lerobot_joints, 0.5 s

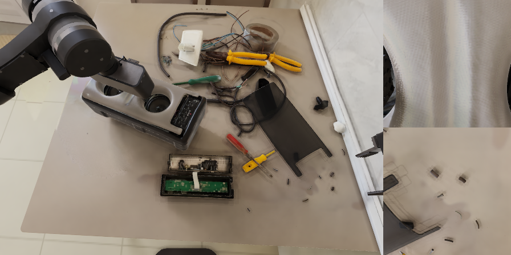R joints 136 -97 -70 -83 158 -123 -112, 489 -433 115, 2 2 -100, -100 0 -2, 80. L joints -142 -97 147 -59 -32 84 -29, 694 119 138, 22 -10 -97, -39 -92 0, 61. Camera 391 -25 588, 41 0 -91, 0 -100 0
{"right_j1.pos": 135.9, "right_j2.pos": -97.4, "right_j3.pos": -70.1, "right_j4.pos": -83.2, "right_j5.pos": 158.3, "right_j6.pos": -122.9, "right_j7.pos": -112.0, "right_grip.pos": 100, "left_j1.pos": -142.2, "left_j2.pos": -97.3, "left_j3.pos": 146.7, "left_j4.pos": -59.0, "left_j5.pos": -32.0, "left_j6.pos": 83.9, "left_j7.pos": -28.5, "left_grip.pos": 76}

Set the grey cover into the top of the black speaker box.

{"right_j1.pos": 135.7, "right_j2.pos": -97.4, "right_j3.pos": -70.0, "right_j4.pos": -83.3, "right_j5.pos": 158.4, "right_j6.pos": -122.7, "right_j7.pos": -112.0, "right_grip.pos": 100, "left_j1.pos": -141.7, "left_j2.pos": -97.7, "left_j3.pos": 145.6, "left_j4.pos": -58.7, "left_j5.pos": -30.6, "left_j6.pos": 84.2, "left_j7.pos": -27.8, "left_grip.pos": 100}
